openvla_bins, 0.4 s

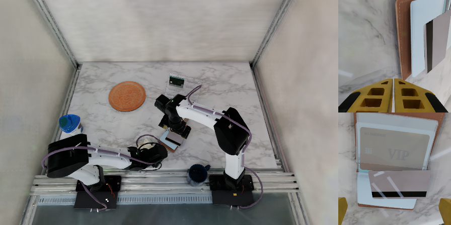R 26 95 970, -1 52 86, 89 40 -24, 92. L -24 197 959, 43 -2 90, 54 -79 -28, 0. Camera 954, 1 -51 -86

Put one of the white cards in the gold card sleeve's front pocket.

128 128 128 128 128 128 255 128 128 128 128 128 128 0
